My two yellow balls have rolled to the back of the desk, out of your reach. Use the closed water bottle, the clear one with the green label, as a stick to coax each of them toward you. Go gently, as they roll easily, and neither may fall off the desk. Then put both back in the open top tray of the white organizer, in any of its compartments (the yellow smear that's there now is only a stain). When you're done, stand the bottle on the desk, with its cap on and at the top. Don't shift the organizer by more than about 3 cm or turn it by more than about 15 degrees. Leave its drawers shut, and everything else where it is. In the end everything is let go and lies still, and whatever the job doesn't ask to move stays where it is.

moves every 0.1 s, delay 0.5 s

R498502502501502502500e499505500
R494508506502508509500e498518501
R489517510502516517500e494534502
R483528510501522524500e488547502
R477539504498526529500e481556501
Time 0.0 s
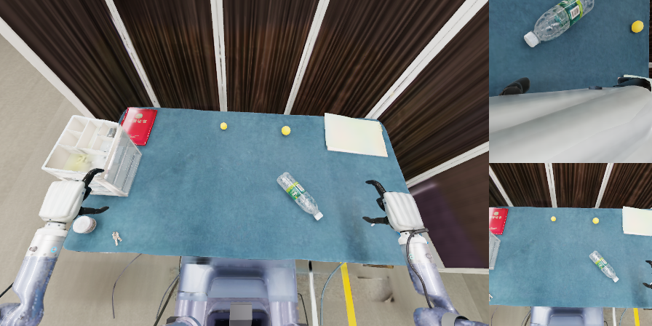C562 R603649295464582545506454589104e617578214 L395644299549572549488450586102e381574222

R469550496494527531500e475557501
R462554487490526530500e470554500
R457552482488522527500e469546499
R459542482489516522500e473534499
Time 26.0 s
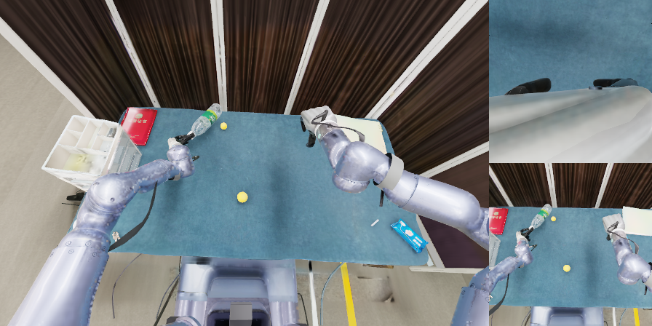C562 R554629342497600499493501600053e592563259 L447671371539509592427564524029e439590277

L492524502499503508490
L501523498499502505490
L511516495
L514508495500502500490
L512504495500503500490
L509501499500507501490
L504501503500510501490
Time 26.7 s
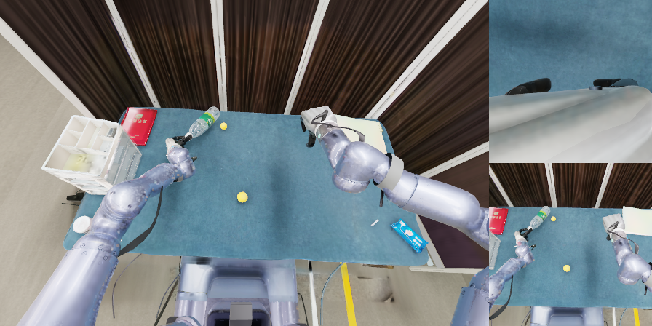C562 R554629342497600499493501600053e592563259 L444677372540513591423559525029e443595275

L503501506501512500490
L506502506501513499490
L508502504501512500490
L510502501501510499490
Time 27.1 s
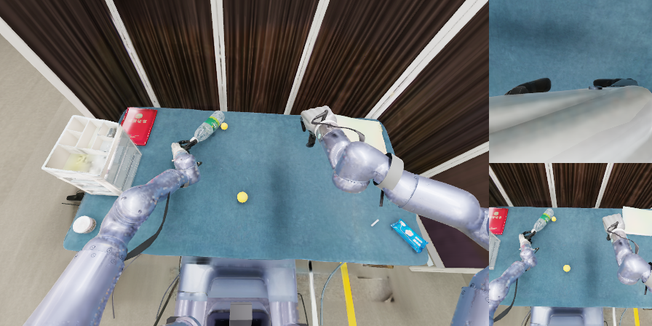C562 R554629342497600499493501600053e592563259 L449680370543512590425560528029e445598274

L514503498500510499490
L513502497500510500490
L513501496500509500490
L514501496500509500490
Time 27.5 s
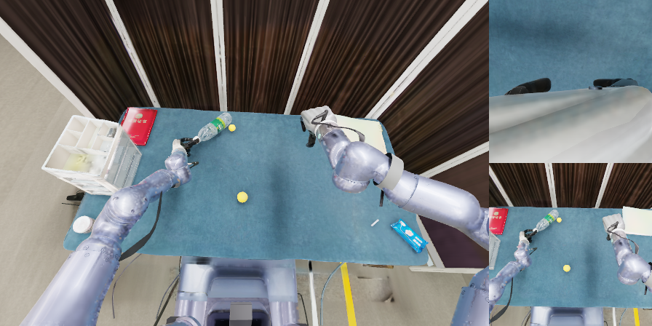C562 R554629342497600499493501600053e592563259 L451681372557512581430559541029e441598273

L514500496500509500490
L514500495500509500490
L513500494500509500490
L513500493500509500490
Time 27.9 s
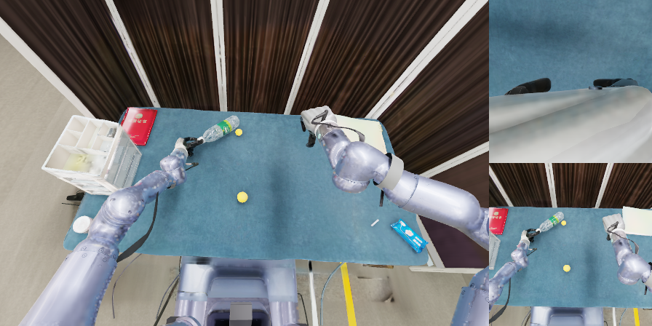C562 R554629342497600499493501600053e592563259 L456681371568510573437560550029e440599273

L512500493500509501490
L511500493500509501490
L510500492500510501490
L508500491500510500490
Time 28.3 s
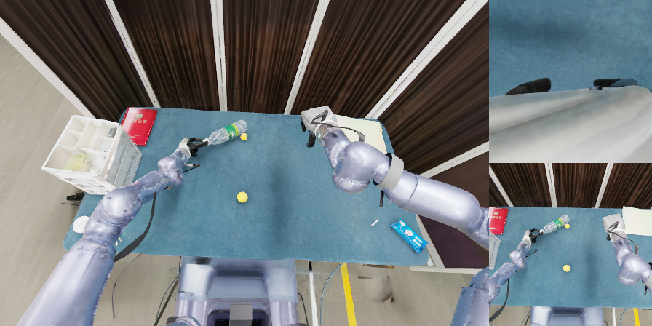C562 R554629342497600499493501600053e592563259 L462682369576510564444560557029e438598273

L507500490500510500490
L506500490500510500490
L507500489500510500490
L506500488500510500490
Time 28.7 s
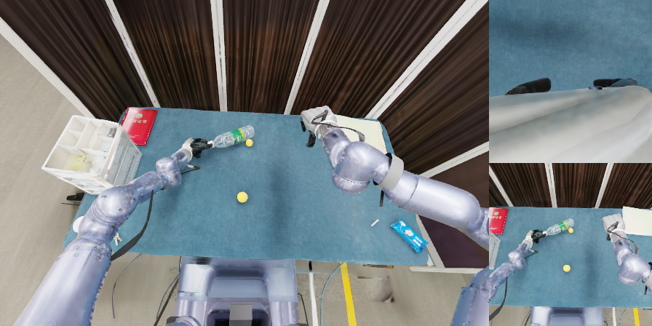C562 R554629342497600499493501600053e592563259 L468682366584510553452560564029e436597273

L506500484500508501490
L505500480500506501490
L503499478
L500500477500500500490
